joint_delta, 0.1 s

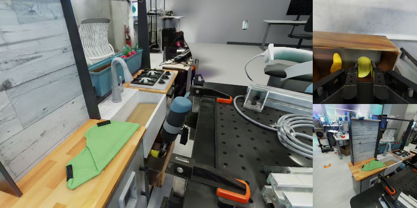R joints -158 66 -115 -57 -93 196, 501 337 152, 27 6 -96, -10 99 3, 24. Camera 332 905 752, 28 -83 -49, -95 -32 0

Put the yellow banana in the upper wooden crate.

R522506591474451577476
